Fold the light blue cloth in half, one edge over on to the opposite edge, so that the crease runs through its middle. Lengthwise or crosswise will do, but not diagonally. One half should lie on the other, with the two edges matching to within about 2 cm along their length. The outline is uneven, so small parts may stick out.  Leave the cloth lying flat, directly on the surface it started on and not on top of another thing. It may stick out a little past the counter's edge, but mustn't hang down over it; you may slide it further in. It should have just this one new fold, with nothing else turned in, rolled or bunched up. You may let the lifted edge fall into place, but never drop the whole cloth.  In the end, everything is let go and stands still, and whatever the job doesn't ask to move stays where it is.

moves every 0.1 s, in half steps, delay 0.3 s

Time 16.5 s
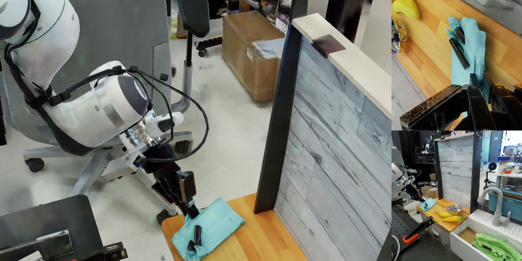C541 R498714430551572453446569548009e424575397

R504498498
hold
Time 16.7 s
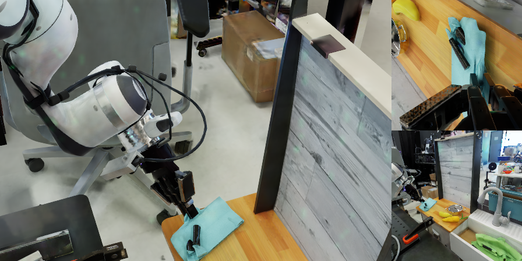C541 R497714430551572453447569548009e423575397

hold
hold
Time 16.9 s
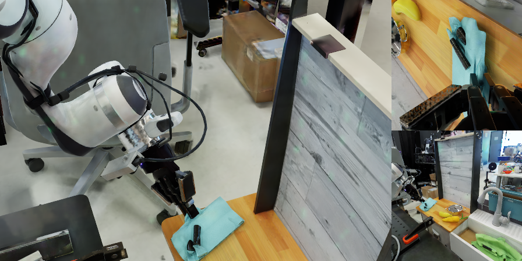C541 R498714430551572453447570548009e423575397

hold
R498500501501500502514
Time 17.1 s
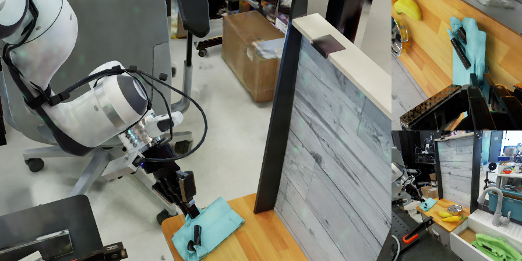C541 R498714430551572452447570548009e423575397

R498500501501500502513
R498496501501498502524
R497494504501498502516
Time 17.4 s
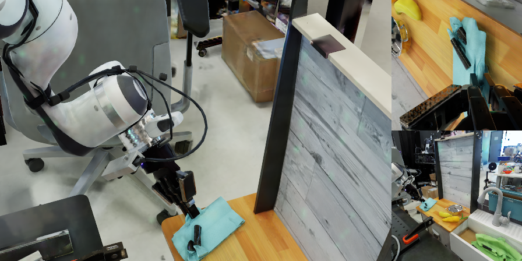C541 R498714430551572453447570548009e423575397

R494480505504498504515
R493466508509498509506
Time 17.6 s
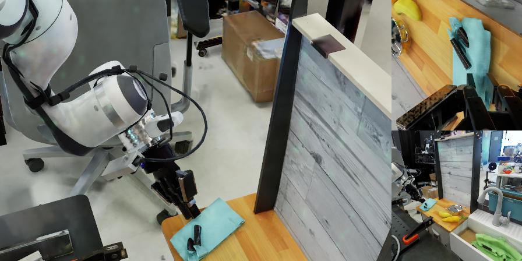C541 R498714430551572452447570548021e423575397

R492438506516498519507
R491414500523500529500
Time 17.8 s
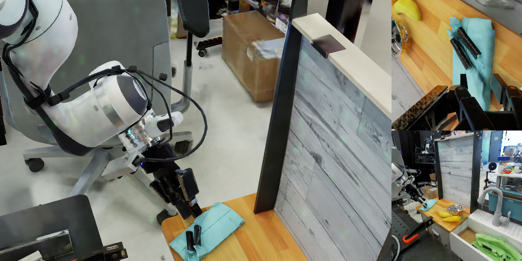C541 R498714430551572453447570548034e423575397

R493402490526500534500
R493398481527500536500
